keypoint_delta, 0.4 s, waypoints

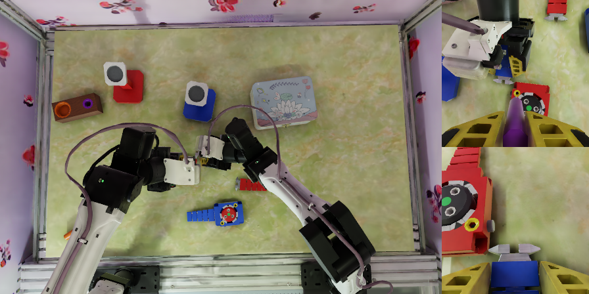R -52 848 62, -78 62 7, 13 5 99, 35. L -99 706 17, 48 87 13, 1 14 -99, 13. Camera 862, 0 100 9, 100 0 0

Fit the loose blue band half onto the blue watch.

R495482507493489524489482494 L500500500500498513500502487
